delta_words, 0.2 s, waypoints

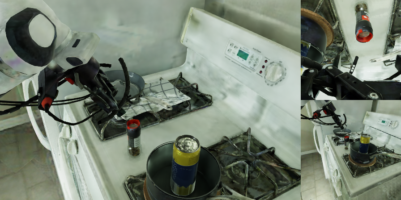R -78 397 540, 54 83 16, -29 0 96, 88. Camera 594, 0 58 81, 100 0 0

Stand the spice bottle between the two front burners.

R left 3 down 5 away 3 tipleft 1 open 1
